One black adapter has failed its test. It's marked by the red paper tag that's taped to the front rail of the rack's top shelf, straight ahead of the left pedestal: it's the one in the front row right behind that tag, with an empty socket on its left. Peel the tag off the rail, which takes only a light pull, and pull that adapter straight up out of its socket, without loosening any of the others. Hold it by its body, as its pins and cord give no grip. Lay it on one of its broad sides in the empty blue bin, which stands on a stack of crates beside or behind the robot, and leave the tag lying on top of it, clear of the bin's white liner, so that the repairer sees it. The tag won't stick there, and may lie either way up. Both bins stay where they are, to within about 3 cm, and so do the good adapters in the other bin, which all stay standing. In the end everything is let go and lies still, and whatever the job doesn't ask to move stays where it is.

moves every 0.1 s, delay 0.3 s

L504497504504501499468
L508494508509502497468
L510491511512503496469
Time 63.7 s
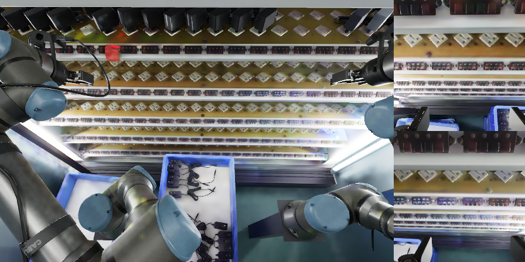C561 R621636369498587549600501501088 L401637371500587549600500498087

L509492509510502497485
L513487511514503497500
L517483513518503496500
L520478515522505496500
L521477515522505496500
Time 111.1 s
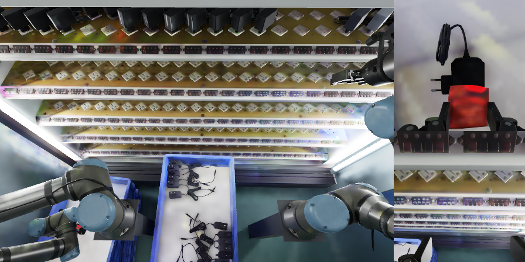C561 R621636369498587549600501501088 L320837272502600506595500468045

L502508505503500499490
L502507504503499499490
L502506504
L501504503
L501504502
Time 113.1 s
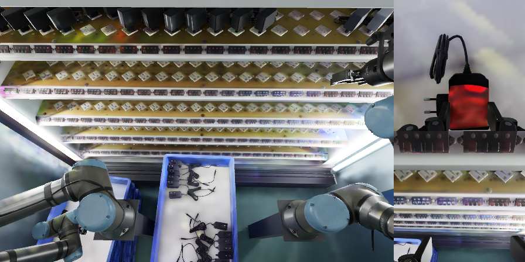C561 R621636369498587549600501501088 L322846275505599513595500469045

L500502500
L501502501
hold
hold
hold
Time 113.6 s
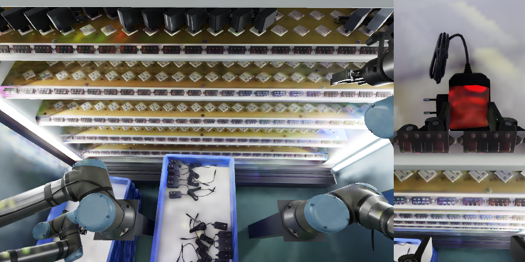C561 R621636369498587549600501501088 L321847275505599513595500469045

hold
L500500500500500500526
L500500500500500500526
L500500500500500500526
L500500500500500500519
L500500500500500500507
hold
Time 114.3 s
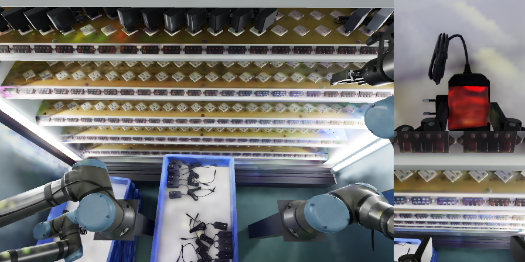C561 R621636369498587549600501501088 L321847275505599513595500469063

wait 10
L499483497498500501500
L498466495497500501500
L495458485491500503500
L491465478487500505500
L491471473484500506500
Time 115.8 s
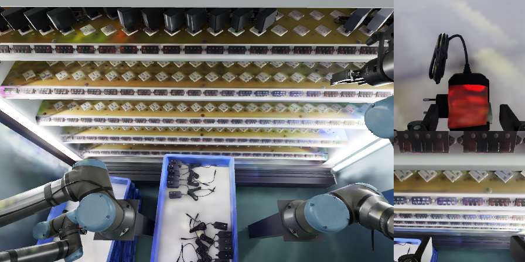C561 R621636369498587549600501501088 L322842274504599512595500469070

L491472473484500506500
L494482483490500504500
L497492492495500502500
hold
hold
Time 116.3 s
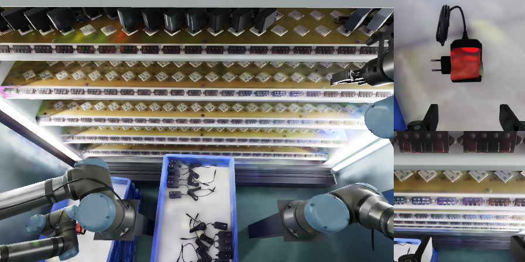C561 R621636369498587549600501501088 L318829264497599490595500469070

hold
hold
hold
hold
hold
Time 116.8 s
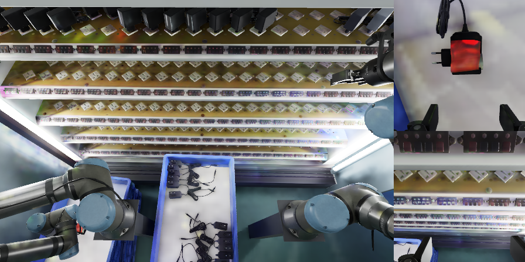C561 R621636369498587549600501501088 L318829264497599490595500469070

hold
hold
hold
hold
hold
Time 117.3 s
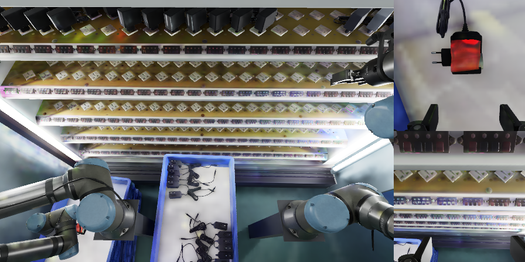C561 R621636369498587549600501501088 L318829264497599490595500469070

hold
hold
hold
hold
hold
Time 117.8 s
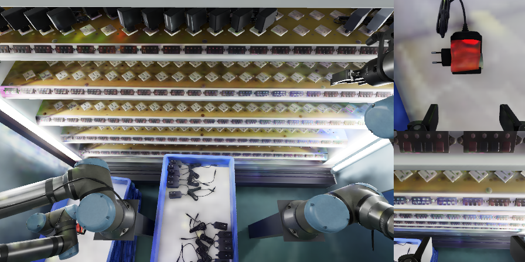C561 R621636369498587549600501501088 L318829264497599490595500469070

done
